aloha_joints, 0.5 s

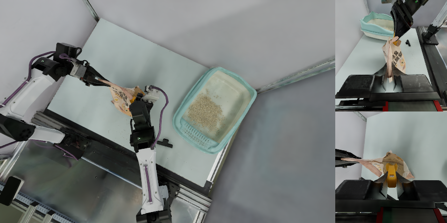R joints 37 97 84 -23 -2 36, 370 5 231, 63 51 -59, 22 -85 -49, 21. L joints 2 102 86 -48 78 63, 378 166 253, 14 -98 -18, -99 -14 0, 11. Camera 313 -176 907, 11 4 -99, 44 -90 1
[0.040, 1.776, 1.499, -0.838, 1.368, 1.106, 0.13, 0.638, 1.696, 1.465, -0.409, -0.034, 0.630, 0.24]

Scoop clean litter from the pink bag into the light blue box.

[0.040, 1.776, 1.499, -0.837, 1.368, 1.110, 0.00, 0.640, 1.692, 1.466, -0.402, -0.013, 0.627, 0.00]
